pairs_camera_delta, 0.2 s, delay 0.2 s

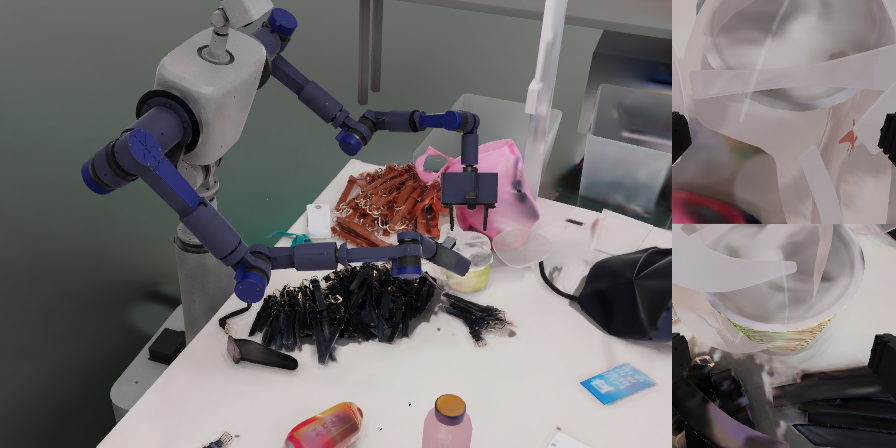R 296 100 1949, 47 24 85, 77 36 -53, 81. L 362 6 2073, -1 100 7, -100 -1 0, 82. Camera 1301, 0 -83 -56

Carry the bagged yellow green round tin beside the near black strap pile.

R: position x=+6 y=+17 z=+21 rotation rx=+0.3 ry=-0.1 rz=+0.1 grip=+1 | L: position x=-5 y=+25 z=+6 rotation rx=+0.0 ry=-0.3 rz=-0.3
